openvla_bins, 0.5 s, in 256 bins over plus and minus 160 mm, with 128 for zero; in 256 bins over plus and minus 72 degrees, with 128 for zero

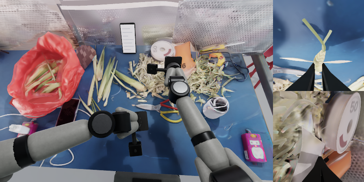R 161 -128 712, 8 -40 91, -2 -92 -40, 0. L -9 125 601, 4 22 98, -99 11 2, 10. Camera 638, -6 -45 -89

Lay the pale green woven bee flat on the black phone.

129 118 131 128 128 128 0 75 122 122 128 127 128 31
